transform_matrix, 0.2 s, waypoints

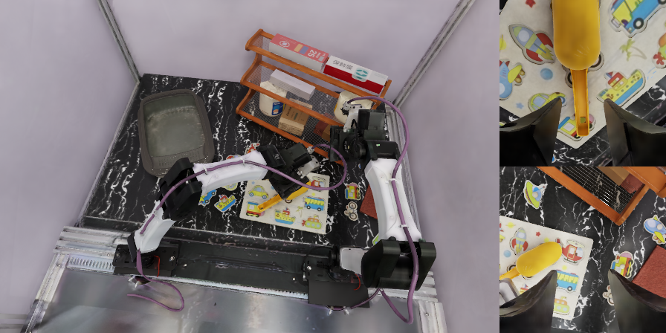R 320 -289 213, 63 11 -77, 15 -99 -2, 53. L 239 -126 89, 20 -34 -92, -83 -55 2, 47. Camera -165 -34 975, 48 3 -88, 6 -100 1
right matrix: 0.759 0.150 0.634 0.320 0.104 -0.989 0.109 -0.289 0.643 -0.016 -0.766 0.213; gripper: 0.053
left matrix: 0.513 -0.834 0.202 0.239 -0.761 -0.551 -0.342 -0.126 0.397 0.022 -0.918 0.089; gripper: 0.047

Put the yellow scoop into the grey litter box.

right matrix: 0.758 0.149 0.635 0.320 0.103 -0.989 0.109 -0.289 0.644 -0.017 -0.765 0.213; gripper: 0.052
left matrix: 0.551 -0.805 0.219 0.243 -0.748 -0.593 -0.299 -0.121 0.371 0.001 -0.929 0.080; gripper: 0.049
